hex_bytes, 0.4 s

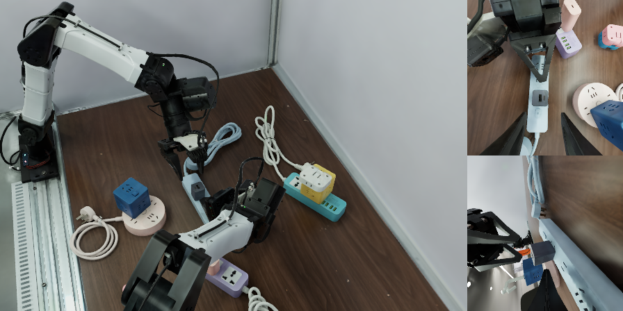R -63 840 643, -63 38 68, 23 92 -30, 0. L -100 804 702, 22 83 -52, -88 -6 -47, 51. Camera 896, 0 73 69, 100 0 0

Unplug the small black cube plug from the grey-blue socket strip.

83E85584D83580E797FFF81C7938FC82C8607E271F
